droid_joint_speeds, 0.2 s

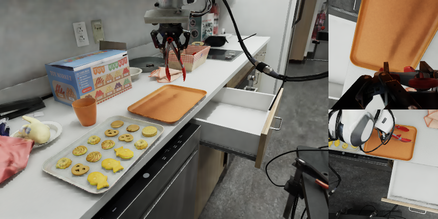R joints -1 28 -25 -87 4 119 56, 657 -287 384, 5 -17 -98, 99 17 2, 50. Camera 373 460 577, 36 -81 -46, -92 -38 -5

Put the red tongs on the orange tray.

[-0.01, 0.04, 0.01, -0.05, 0.04, 0.06, -0.04, 0.43]
